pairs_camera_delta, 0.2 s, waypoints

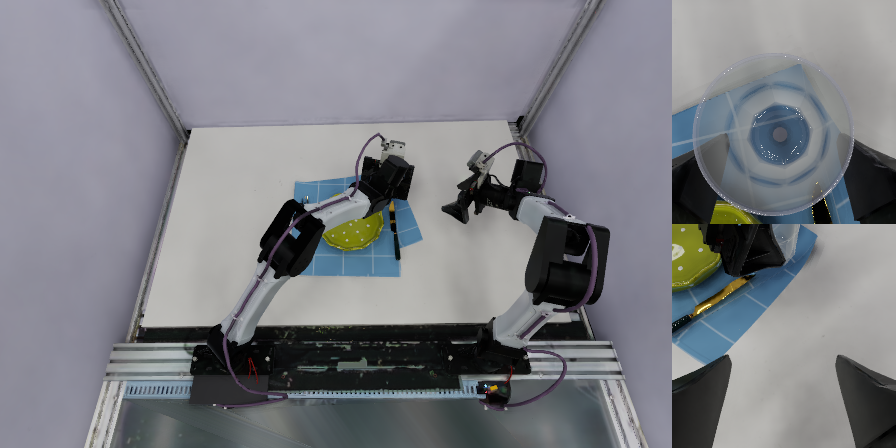R 319 -76 1007, -74 -27 62, 59 -70 40, 88. L 149 -126 1110, 22 -46 86, 97 22 -14, 88. Camera 955, -3 -50 -87

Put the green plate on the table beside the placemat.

R: position x=+0 y=+0 z=+0 rotation rx=-0.1 ry=+0.2 rz=+0.3 grip=+1 | L: position x=-11 y=+3 z=-36 rotation rx=+0.8 ry=+0.8 rz=-0.4 grip=+1
